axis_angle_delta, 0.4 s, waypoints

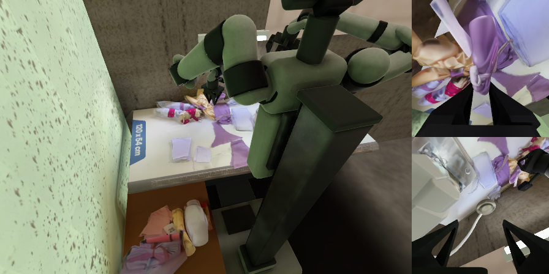R 355 -169 352, 28 3 -96, 63 75 21, 89. L 457 90 103, -3 0 -100, -81 -59 2, 30. Camera -414 352 741, 69 -18 -70, -25 -97 0

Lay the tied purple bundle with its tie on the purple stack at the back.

left position: 1.6 -3.8 -1.9; rotation: -0.39 -0.72 -0.57 1.5; gripper: 2.3
